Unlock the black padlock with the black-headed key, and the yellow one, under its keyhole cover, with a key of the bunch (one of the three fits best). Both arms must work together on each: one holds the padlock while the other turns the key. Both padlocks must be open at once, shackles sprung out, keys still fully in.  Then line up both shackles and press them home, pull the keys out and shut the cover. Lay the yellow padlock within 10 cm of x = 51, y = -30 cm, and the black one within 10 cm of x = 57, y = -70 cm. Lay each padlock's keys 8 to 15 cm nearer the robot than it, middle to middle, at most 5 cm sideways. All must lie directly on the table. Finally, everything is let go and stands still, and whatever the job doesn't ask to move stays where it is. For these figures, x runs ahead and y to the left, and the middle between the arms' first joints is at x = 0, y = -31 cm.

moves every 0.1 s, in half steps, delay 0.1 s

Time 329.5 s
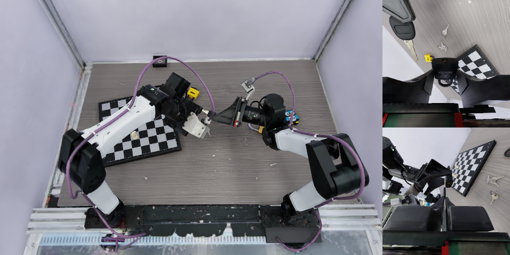C560 R516687371406507534524584549005 L492696376541588523448543426053

R510546449489484494496 L539478511509508483490
R510546449489484494496 L538478513509508483490
R510546449489484494496 L536478513509506483490
R507540452489484494496 L532478514509506485490
R503528462491486496496 L526482513508504489490
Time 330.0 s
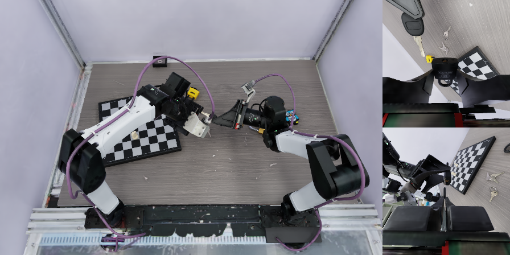C560 R517691368406510532525584548005 L494695376545586523449546428053

R501516474492490499496 L519486508505504493490
R499508484494494499496 L511490504505502497490
R500504492 L506494503
L502494502
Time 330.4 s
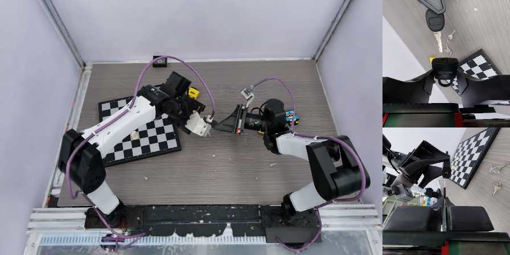C560 R517693365405511528524585547005 L496694377548585524449549429053

L499496504
L497496504
L497496504
L498496502
L500496502
L498496502
hold
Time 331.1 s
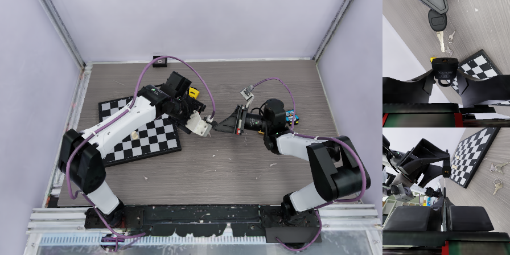C560 R517693364404512527524585546005 L496694377548584525449550430053

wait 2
L496502499
R505496519500508498496 L498496500496496501490
R507494536499516496496 L498490500494492501490
R524488576496534489496 L502478502488482500490
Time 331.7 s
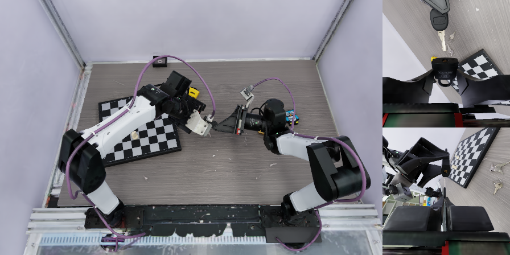C560 R517694364405513528525586545005 L496692378548584525450550429053

R539476615497550485496 L504474501480470498490
R560470644498564479496 L509480498471458501490
R575474651497572475496 L512490492463450501490
R592492640491572470496 L517506487459444502490
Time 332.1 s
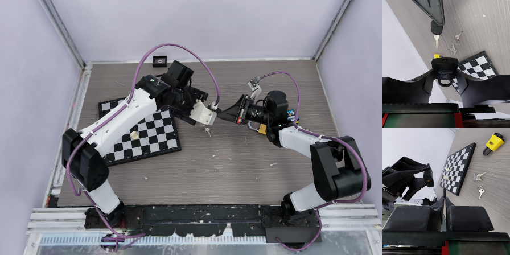C560 R522691379414519548539585536005 L499684380548583528460549422053

R604504630488572469496 L520516481455438504490
R616518618486568467496 L526532479455432504490
R622530607486566467496 L533544476455426504490
R628550596484562466496 L544562472455420502490
